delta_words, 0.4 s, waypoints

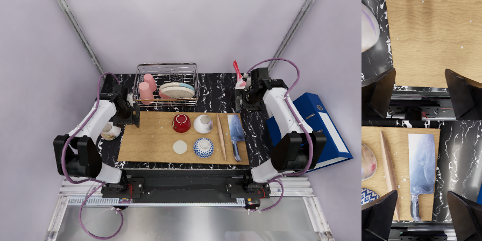R 311 672 457, 0 91 40, 100 -1 1, 77. L -275 730 404, -2 96 27, 100 1 4, 77. Camera 854, -1 86 51, 100 1 0

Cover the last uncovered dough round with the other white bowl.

R right 0 open 1 L left 157 down 16 away 30 tipnear 1 ccw 10 open 1
